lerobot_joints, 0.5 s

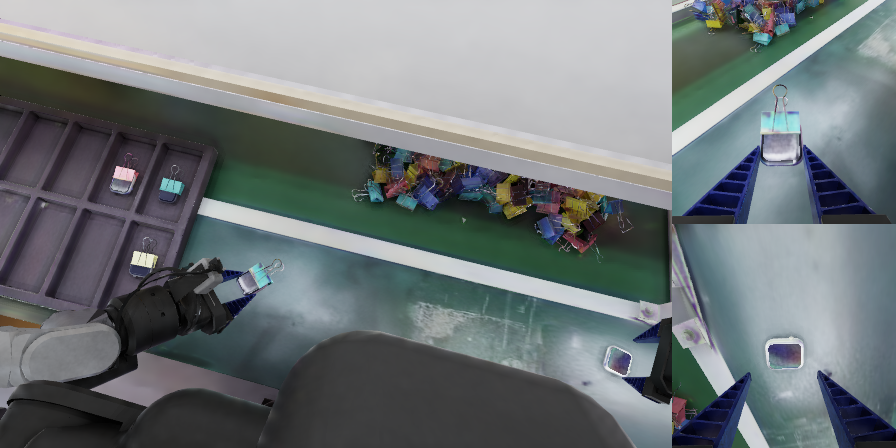R joints -14 -79 26 -84 -84 65 14, 279 -488 54, 0 -1 -100, -98 22 0, 72. L joints 14 85 -45 -125 -85 12 -39, 233 224 83, 56 -55 -61, -69 -73 2, 46. Camera 130 26 876, 31 8 -95, 25 -97 0
{"right_j1.pos": -13.6, "right_j2.pos": -78.7, "right_j3.pos": 26.0, "right_j4.pos": -83.8, "right_j5.pos": -83.6, "right_j6.pos": 64.5, "right_j7.pos": 13.7, "right_grip.pos": 70, "left_j1.pos": 13.8, "left_j2.pos": 85.3, "left_j3.pos": -45.4, "left_j4.pos": -125.1, "left_j5.pos": -85.3, "left_j6.pos": 12.3, "left_j7.pos": -38.9, "left_grip.pos": 44}

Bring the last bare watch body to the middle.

{"right_j1.pos": -14.6, "right_j2.pos": -75.9, "right_j3.pos": 27.3, "right_j4.pos": -81.1, "right_j5.pos": -81.9, "right_j6.pos": 63.7, "right_j7.pos": 12.7, "right_grip.pos": 70, "left_j1.pos": 17.6, "left_j2.pos": 89.6, "left_j3.pos": -45.9, "left_j4.pos": -122.1, "left_j5.pos": -98.0, "left_j6.pos": 20.2, "left_j7.pos": -56.1, "left_grip.pos": 0}
